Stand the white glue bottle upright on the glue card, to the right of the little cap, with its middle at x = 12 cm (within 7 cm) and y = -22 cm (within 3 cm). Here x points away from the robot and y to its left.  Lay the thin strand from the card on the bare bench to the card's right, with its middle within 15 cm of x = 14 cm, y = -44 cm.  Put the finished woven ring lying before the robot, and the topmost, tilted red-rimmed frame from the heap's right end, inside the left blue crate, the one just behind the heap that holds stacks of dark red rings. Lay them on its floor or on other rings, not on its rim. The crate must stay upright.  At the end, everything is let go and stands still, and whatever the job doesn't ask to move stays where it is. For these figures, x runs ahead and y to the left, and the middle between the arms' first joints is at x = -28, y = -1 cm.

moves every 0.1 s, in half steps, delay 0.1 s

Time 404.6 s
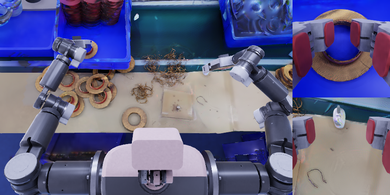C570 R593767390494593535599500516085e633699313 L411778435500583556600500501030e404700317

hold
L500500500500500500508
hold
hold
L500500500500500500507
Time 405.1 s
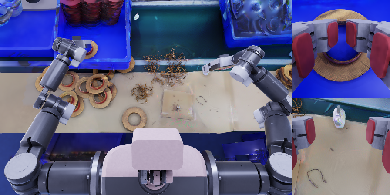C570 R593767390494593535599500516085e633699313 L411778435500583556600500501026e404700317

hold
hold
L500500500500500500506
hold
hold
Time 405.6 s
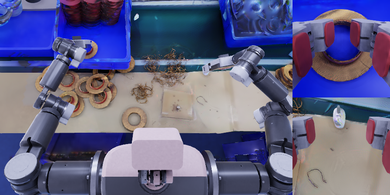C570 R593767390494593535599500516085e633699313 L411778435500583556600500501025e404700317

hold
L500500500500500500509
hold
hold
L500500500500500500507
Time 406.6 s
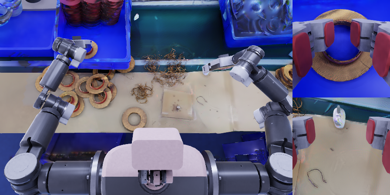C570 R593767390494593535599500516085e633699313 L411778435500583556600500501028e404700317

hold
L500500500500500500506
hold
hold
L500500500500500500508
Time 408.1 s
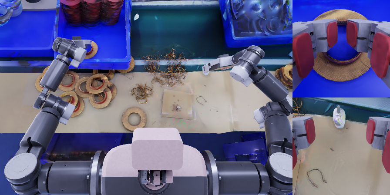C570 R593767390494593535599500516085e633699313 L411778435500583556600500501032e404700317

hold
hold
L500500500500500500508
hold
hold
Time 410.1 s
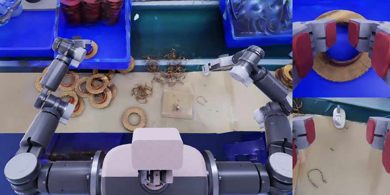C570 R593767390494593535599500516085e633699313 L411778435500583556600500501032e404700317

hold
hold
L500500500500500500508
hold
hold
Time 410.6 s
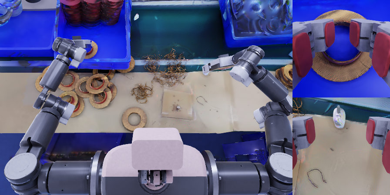C570 R593767390494593535599500516085e633699313 L411778435500583556600500501026e404700317

R497526512500500500495 L500478492500500500505
R494554523500500500495 L500454485
R491568524500500500494 L504434487
R491570524501500498494 L510426488
R495560519 L517408492504500499508
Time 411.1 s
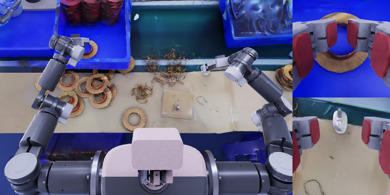C570 R591779396494593536599500516072e630704313 L412766431500583556600500500031e402699317

R496550515 L521394491506500500500e497476503
R498542514 L522392488506500500500
R496542513e479524500 L523390484506500500507
R498524508500500500477e484518500 L532422451504514501500
R498508501499500502475 L543452421500528500500
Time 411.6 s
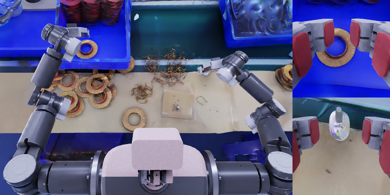C570 R590790399495593535599500516047e627709313 L420739425502580560600500496023e401694317

R502502501500500500482 L539484405496532501505
R500500500500500500482 L540496401498534501500
L539504399498534501500
R500500500 L539504399496534501500
L541504399496534501508
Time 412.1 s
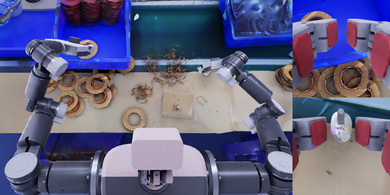C570 R590790399494593536599500516030e627710313 L430738398519583553594501465031e395704315

L543506400496534501500
R500500500500500500506 L549516408496536501500
L556524410498542501507
L561534415498544501500
L566540421497546503500
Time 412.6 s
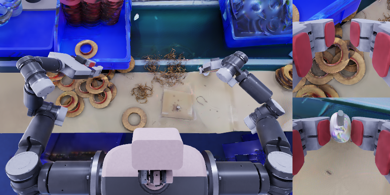C570 R590790399494593536599500516028e627710313 L444743373535585540575501434023e395711312

L565542425499546504505
L566544421499546504505
L566544421497546503500
L568542421497548503500
L566542421497546503508
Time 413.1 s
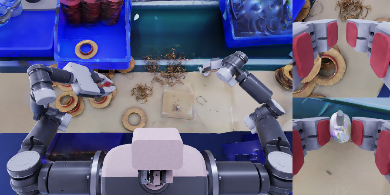C570 R590790399494593536599500516028e627710313 L462755352546586521539501408031e398718310

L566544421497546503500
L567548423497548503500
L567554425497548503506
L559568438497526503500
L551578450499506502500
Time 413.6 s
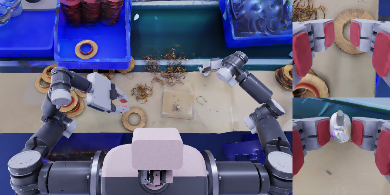C570 R590790399494593536599500516028e627710313 L479769333547588501502500400023e404725307

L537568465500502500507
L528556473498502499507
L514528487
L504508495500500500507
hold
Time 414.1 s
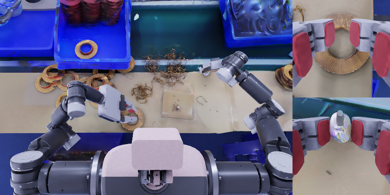C570 R590790399494593536599500516028e627710313 L485780328547588500501500400032e406733302

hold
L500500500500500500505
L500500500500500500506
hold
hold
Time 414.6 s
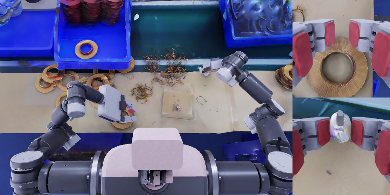C570 R590790399494593536599500516028e627710313 L485780328547588501501500400023e406733302

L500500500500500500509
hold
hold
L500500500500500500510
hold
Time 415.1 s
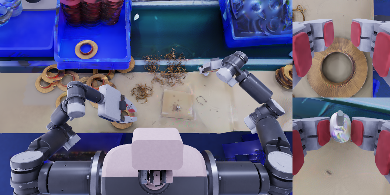C570 R590790399494593536599500516028e627710313 L485780328547588501501500400030e406733302

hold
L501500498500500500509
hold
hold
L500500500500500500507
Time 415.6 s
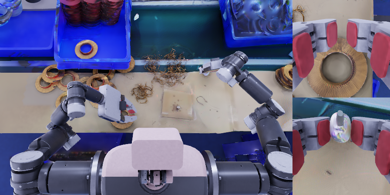C570 R590790399494593536599500516028e627710313 L486780327547588501501500400033e406734301

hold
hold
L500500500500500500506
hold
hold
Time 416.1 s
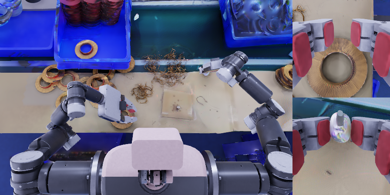C570 R590790399494593536599500516028e627710313 L486780327547588501501500400025e406734301

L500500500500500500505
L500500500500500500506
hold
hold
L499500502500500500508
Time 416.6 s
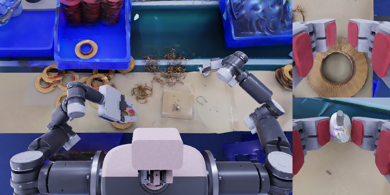C570 R590790399494593536599500516028e627710313 L485780327547588501501500400033e406734301

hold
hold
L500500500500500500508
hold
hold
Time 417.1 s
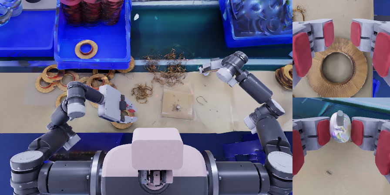C570 R590790399494593536599500516028e627710313 L485780328547588501501500400024e406734301

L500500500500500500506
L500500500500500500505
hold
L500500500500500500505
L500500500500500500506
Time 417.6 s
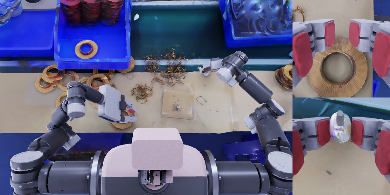C570 R590790399494593536599500516028e627710313 L485780328547588501501500400031e406734301

hold
hold
L500500500500500500508
hold
hold
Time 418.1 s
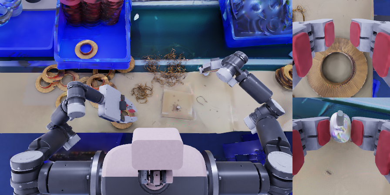C570 R590790399494593536599500516028e627710313 L485780328547588501501500400026e406734301

L500500500500500500509
hold
hold
L500500500500500500508
hold
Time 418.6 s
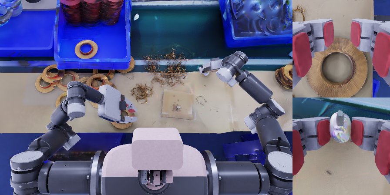C570 R590790399494593536599500516028e627710313 L485780328547588501501500400033e406734301

hold
L500500500500500500507
hold
hold
L500500500500500500506
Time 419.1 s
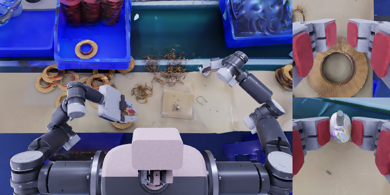C570 R590790399494593536599500516028e627710313 L485780328547588501501500400027e406734301

hold
hold
L500500500500500500506
L500500500500500500506
hold
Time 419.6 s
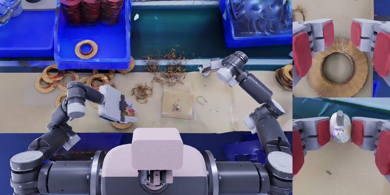C570 R590790399494593536599500516028e627710313 L485780328547588501501500400025e406734301

L500500500500500500505
L500500500500500500506
hold
L500500500500500500505
L500500500500500500506
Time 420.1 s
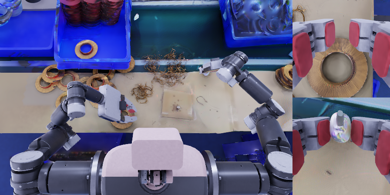C570 R590790399494593536599500516028e627710313 L485780328547588501501500400034e406734301

hold
hold
L500500500500500500507
hold
hold
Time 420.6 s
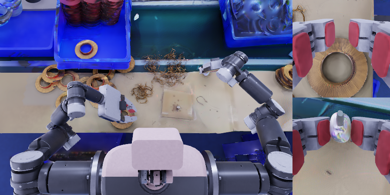C570 R590790399494593536599500516028e627710313 L485780328547588501501500400024e406734301

L500500500500500500509
hold
hold
L500500500500500500508
hold
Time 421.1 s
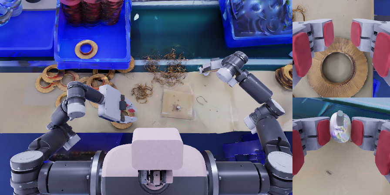C570 R590790399494593536599500516028e627710313 L485780328547588501501500400031e406734301

hold
L502500501500500500508
hold
hold
L500500500500500500506
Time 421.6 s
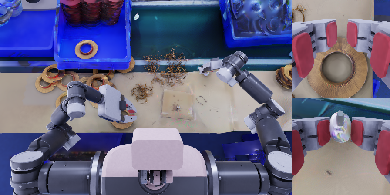C570 R590790399494593536599500516028e627710313 L485780328547588501501500400034e406734301

hold
hold
L500500500500500500507
hold
hold
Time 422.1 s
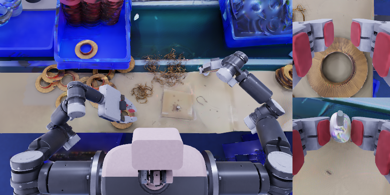C570 R590790399494593536599500516028e627710313 L485780328547588501501500400028e406734301

L500500500500500500506
L500500500500500500505
hold
L500500500500500500505
L500500500500500500506
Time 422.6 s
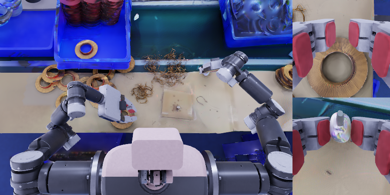C570 R590790399494593536599500516028e627710313 L485780328547588501501500400033e406734301

hold
hold
L500500500500500500509
hold
hold
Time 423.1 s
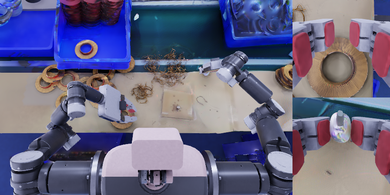C570 R590790399494593536599500516028e627710313 L485780328547588501501500400023e406734301

L500500500500500500509
hold
hold
L500500500500500500507
hold
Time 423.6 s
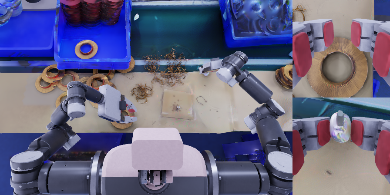C570 R590790399494593536599500516028e627710313 L485780328547588501501500400032e406734301

hold
L500500500500500500506
hold
hold
L500500500500500500507
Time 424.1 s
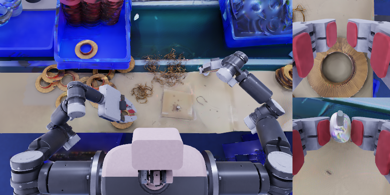C570 R590790399494593536599500516028e627710313 L485780328547588501501500400030e406734301

L500500500500500500505
hold
hold
L500500500500500500507
hold
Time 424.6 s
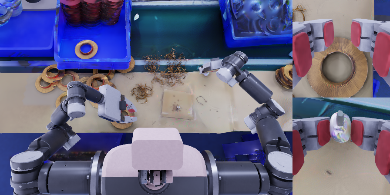C570 R590790399494593536599500516028e627710313 L485780328547588501501500400027e406734301

hold
L500500500500500500506
hold
hold
L500500500500500500509
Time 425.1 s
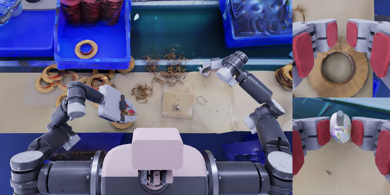C570 R590790399494593536599500516028e627710313 L485780328547588501501500400033e406734301

hold
hold
L500500500500500500507
hold
hold
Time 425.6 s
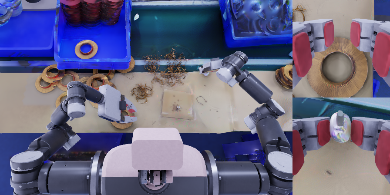C570 R590790399494593536599500516028e627710313 L485780328547588501501500400027e406734301

L500500500500500500507
hold
hold
L500498500500500500506
L500500500500500500506
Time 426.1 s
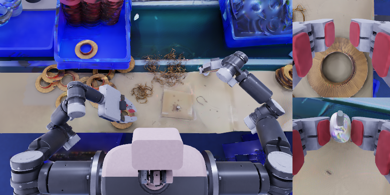C570 R590790399494593536599500516028e627710313 L485780328547588501501500400033e406733301

hold
L500500500500500500505
L500500500500500500506
hold
hold
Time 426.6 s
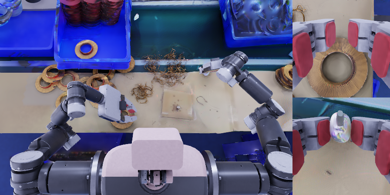C570 R590790399494593536599500516028e627710313 L485780328547588501501500400027e406733302

L500498500500500500506
hold
hold
L500500500500500500509
hold
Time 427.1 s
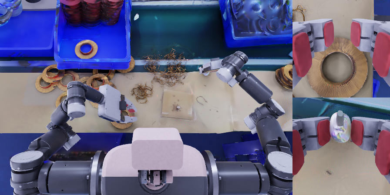C570 R590790399494593536599500516028e627710313 L485780328547588501501500400030e406733302

hold
L500500500500500500509
hold
hold
L500500500500500500507
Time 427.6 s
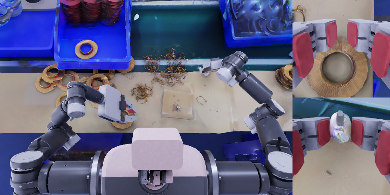C570 R590790399494593536599500516028e627710313 L485780328547588501501500400034e406733302

hold
hold
L500500500500500500506
L500500500500500500506
hold
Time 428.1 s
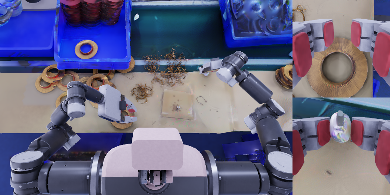C570 R590790399494593536599500516028e627710313 L485780328547588501501500400026e406733302

hold
L500500500500500500507
hold
hold
L500500500500500500507
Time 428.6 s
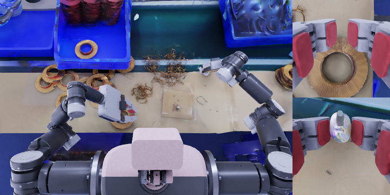C570 R590790399494593536599500516028e627710313 L485780328547588501501500400034e406733302

hold
hold
L500500500500500500508
hold
hold
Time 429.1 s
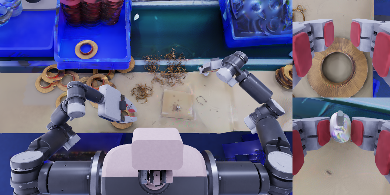C570 R590790399494593536599500516028e627710313 L485780328547588501501500400023e406733302

L500500500500500500506
hold
hold
L500500500500500500505
L500500500500500500505
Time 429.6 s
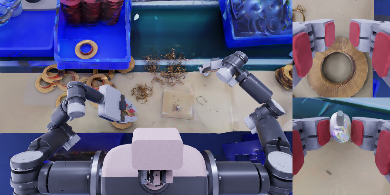C570 R590790399494593536599500516028e627710313 L485780328547588501501500400031e406733302

hold
L500500500500500500506
L500500500500500500506
hold
hold
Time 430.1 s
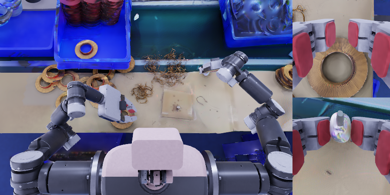C570 R590790399494593536599500516028e627710313 L485780328547588501501500400026e406733302

L500500500500500500507
hold
hold
L500500500500500500508
hold
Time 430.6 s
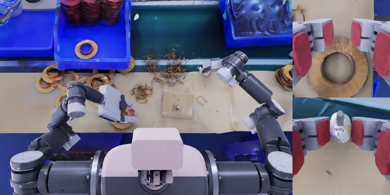C570 R590790399494593536599500516028e627710313 L485780328547588501501500400032e406733302

hold
L500500500500500500509
hold
hold
L500500500500500500507
